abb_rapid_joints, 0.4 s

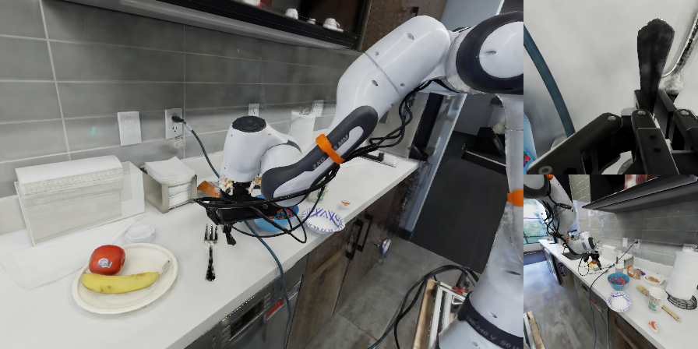R joints 5 21 12 -118 -33 149 71, 617 155 79, 25 -15 -96, 50 87 0, 13. Camera 189 635 535, 52 -75 -40, -79 -60 11
MoveAbsJ [4.6,21.3,12.0,-118.5,-33.3,148.6,71.4], vmax, fine, tool0;
g_MoveTo 12.8;

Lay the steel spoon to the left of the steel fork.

MoveAbsJ [11.4,23.7,11.7,-115.5,-34.7,145.3,80.6], vmax, fine, tool0;
g_MoveTo 0.5;
